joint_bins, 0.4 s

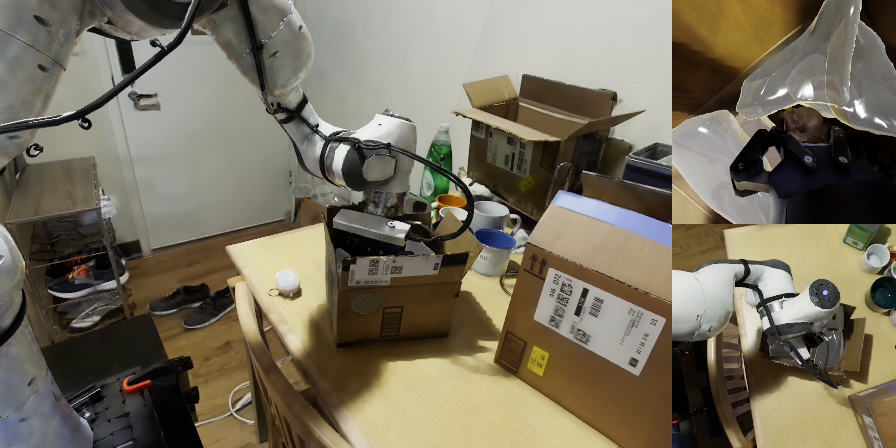R joints 22 37 -17 -108 8 134 -27, 594 46 69, -14 -8 -99, -46 89 -1, 58. Camera 130 -469 594, 51 71 -48, 82 -57 3

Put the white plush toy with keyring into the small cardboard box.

128 128 129 128 127 128 128 55
